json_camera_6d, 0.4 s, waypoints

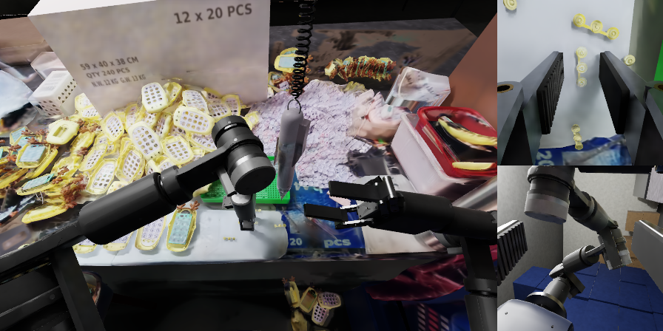R 103 52 346, -98 -16 -15, -21 52 83, 72. L 6 146 607, 9 58 81, 7 -82 57, 27. Camera 597, -4 -57 -82
{"right": {"position": [0.103, 0.052, 0.346], "rotation": [0.056, -0.838, 0.542, -0.214, 0.520, 0.827], "gripper": 0.072}, "left": {"position": [0.006, 0.146, 0.607], "rotation": [-0.993, -0.006, 0.120, 0.074, -0.818, 0.571], "gripper": 0.027}}

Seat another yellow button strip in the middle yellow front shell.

{"right": {"position": [0.103, 0.052, 0.346], "rotation": [0.056, -0.838, 0.542, -0.215, 0.520, 0.827], "gripper": 0.075}, "left": {"position": [0.006, 0.147, 0.609], "rotation": [-0.992, -0.009, 0.122, 0.078, -0.816, 0.573], "gripper": 0.029}}
